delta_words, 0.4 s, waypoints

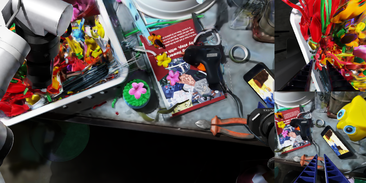R 294 896 128, -4 82 57, 100 0 6, 17. L -233 959 190, -20 92 -33, -3 33 94, 35. Camera 1062, 0 98 17, 100 0 0

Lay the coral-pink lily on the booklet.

R left 1 down 1 near 1 tipaway 0 open 1 L tipaway 0 close 18
